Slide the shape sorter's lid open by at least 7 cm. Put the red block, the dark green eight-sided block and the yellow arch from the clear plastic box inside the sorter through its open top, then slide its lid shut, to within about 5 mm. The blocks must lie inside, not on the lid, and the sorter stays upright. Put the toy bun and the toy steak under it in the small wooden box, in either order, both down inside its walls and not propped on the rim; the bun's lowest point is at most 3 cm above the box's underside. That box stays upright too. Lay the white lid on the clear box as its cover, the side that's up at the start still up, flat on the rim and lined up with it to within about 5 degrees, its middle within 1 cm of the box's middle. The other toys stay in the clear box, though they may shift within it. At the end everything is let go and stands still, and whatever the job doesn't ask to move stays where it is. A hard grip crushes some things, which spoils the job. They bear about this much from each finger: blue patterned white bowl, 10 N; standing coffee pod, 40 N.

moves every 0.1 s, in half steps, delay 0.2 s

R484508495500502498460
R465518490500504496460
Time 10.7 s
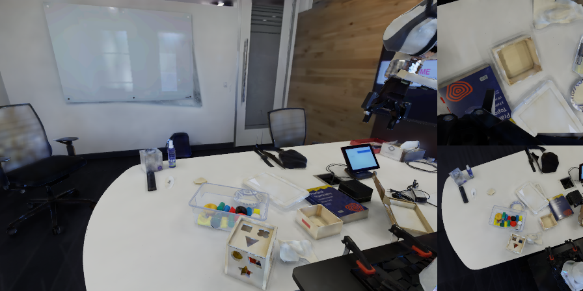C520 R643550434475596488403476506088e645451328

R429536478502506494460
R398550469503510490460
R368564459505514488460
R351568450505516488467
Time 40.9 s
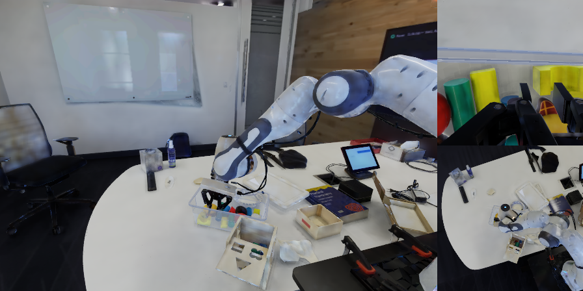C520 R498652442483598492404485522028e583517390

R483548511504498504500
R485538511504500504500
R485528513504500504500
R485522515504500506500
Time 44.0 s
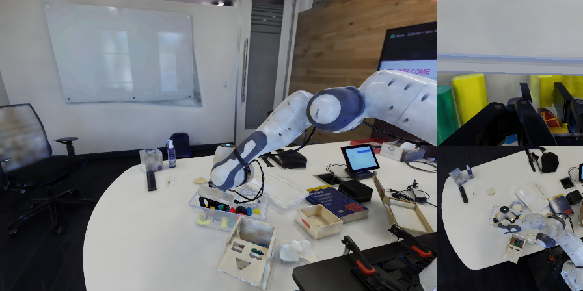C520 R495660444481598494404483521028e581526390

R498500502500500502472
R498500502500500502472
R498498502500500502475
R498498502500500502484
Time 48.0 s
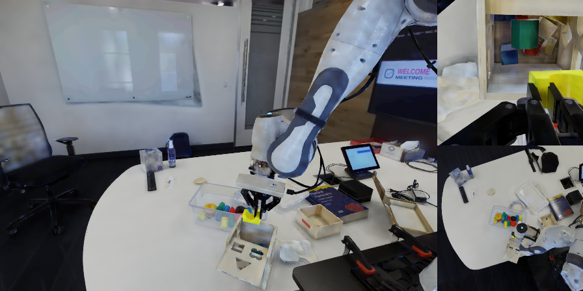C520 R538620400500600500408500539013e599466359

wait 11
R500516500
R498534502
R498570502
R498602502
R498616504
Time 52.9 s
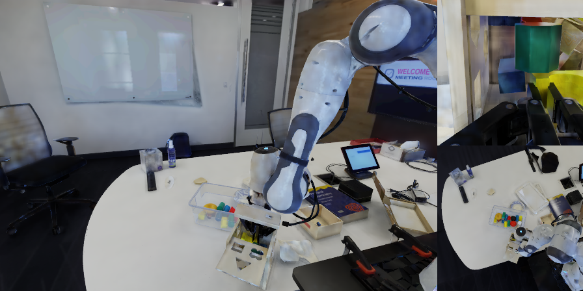C520 R538647400500600500408500539012e584483369

R511420489500500498506
R511388489500494498500
R515366487498490496500
R510346501498474494500
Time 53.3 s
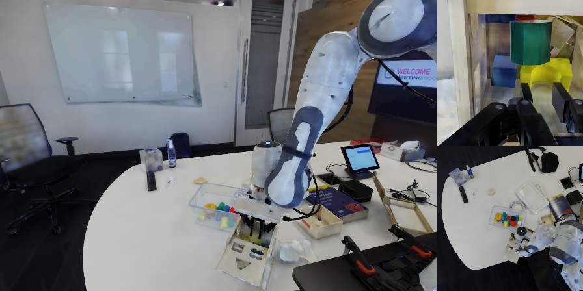C520 R538640401498600501408498539026e587479366

R507336516498462492500
R495380550500444492500
R486432581500430492500
R478482607502418492500
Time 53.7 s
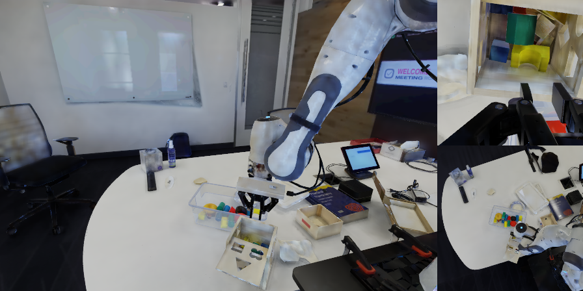C520 R536620403499600501404499526026e597468361

R471516622501414490500
R461534628499410488500
R453542631499410488500
R447544631499408490500
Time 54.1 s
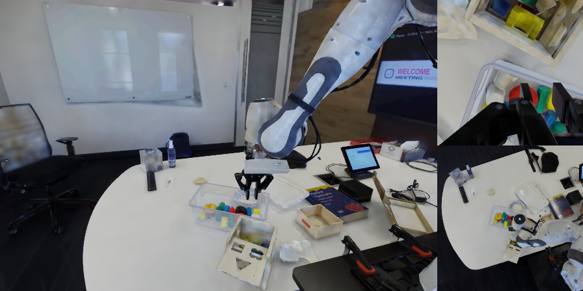C520 R533612417499600503401500486026e601467363

R445542633499408490500
R445540635499410490500
R447540635501412490500
R453546625502420492500
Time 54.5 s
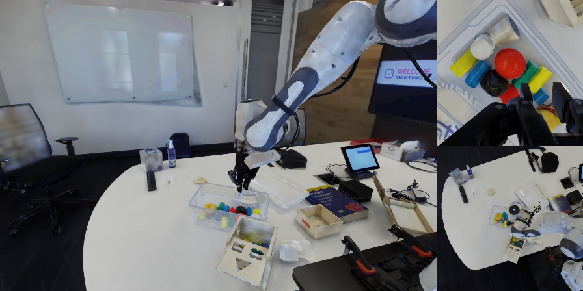C520 R527615434501600505419503442026e598475374

R458556610500428492500
R470572584500440492500
R479582563500450492500
R488578543500464494500
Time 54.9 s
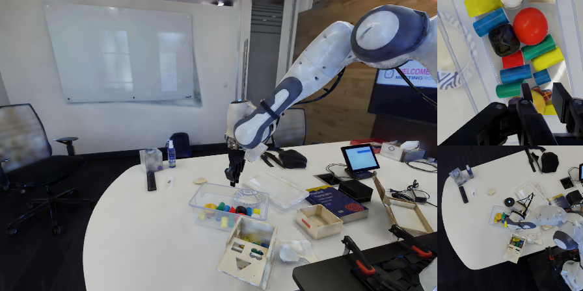C520 R520618450501600506449506414026e595486383

R496566528500476494500
R497544522500486496500
R499526520500494498500
R501514518
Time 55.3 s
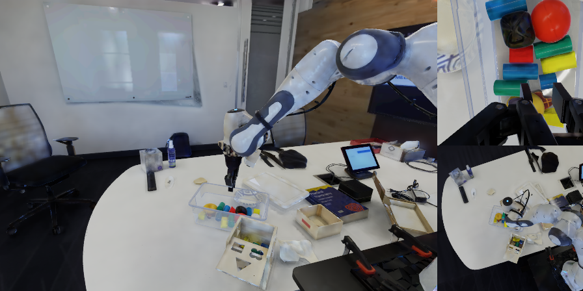C520 R519628454501600506466506406026e593495388

R503510518
R505512516
R505512514
R505514512
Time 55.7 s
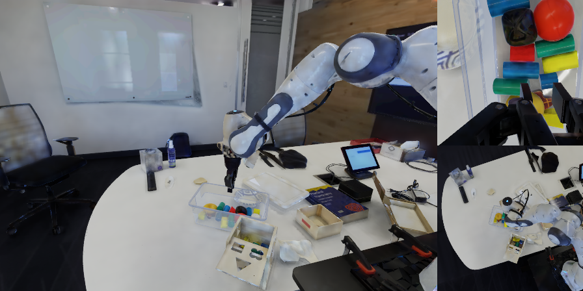C520 R518629455501600506468506405026e593497389

R504512508
R502506504
hold
hold
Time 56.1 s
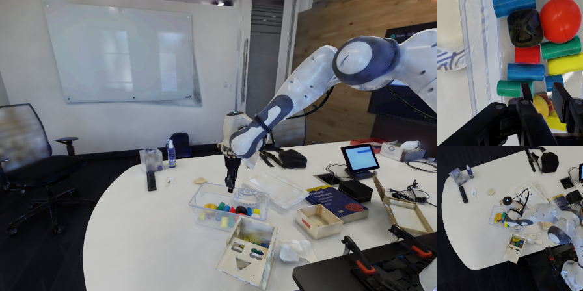C520 R519630457502600506469506405026e593498390

R500496498
hold
hold
hold
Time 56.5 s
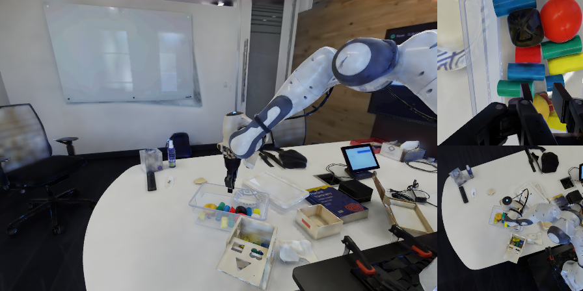C520 R518630457502600506468506405026e593499391

hold
hold
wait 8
R502518500500498498532
R500536502500496498532
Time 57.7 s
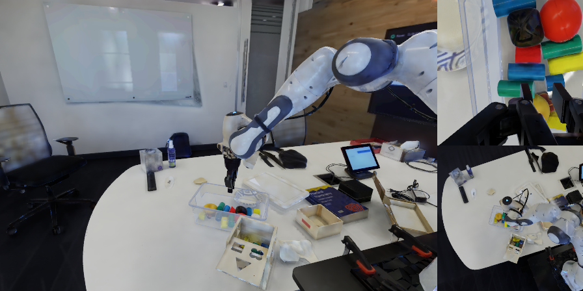C520 R518630457502600506468506406026e593499391

R496572506500494500529
R493602512498494500520
R487616519500494502511
R481618525502494504500
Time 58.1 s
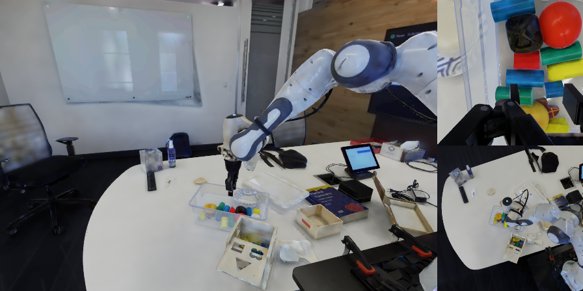C520 R520634456504600505469506405051e593501391

R477600527502494506500
R475582527504494508500
R475566527504494508500
R477558525504494506500
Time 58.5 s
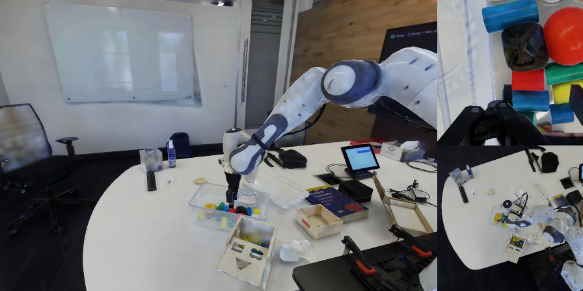C520 R521649455505600503469504405058e590511394

R483548519504494506500
R487542515504494506500
R487532513504496506500
R487524515504496506500
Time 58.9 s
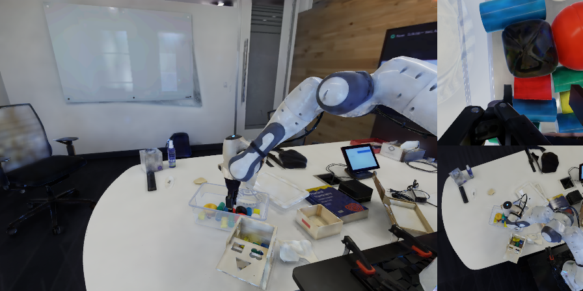C520 R521655456504600503469504405058e589517395

R485516517504496506500
R485514517506496506500
R485514515504496506500
R485514515504496504500
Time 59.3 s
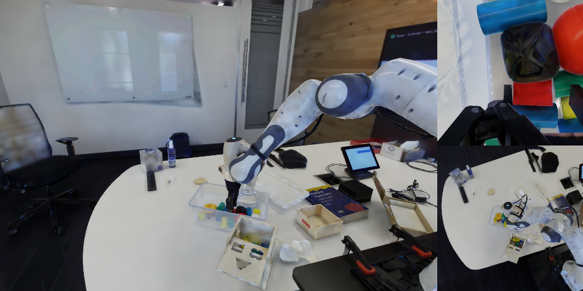C520 R521657456504600503469504405058e589518395

R487514511504496504500
R490512509
R494508504
hold
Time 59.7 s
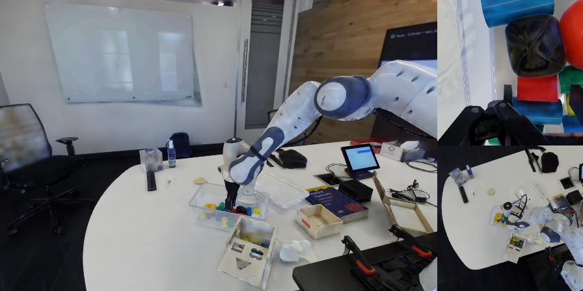C520 R520658457503600505471506405058e589519395

hold
hold
hold
hold
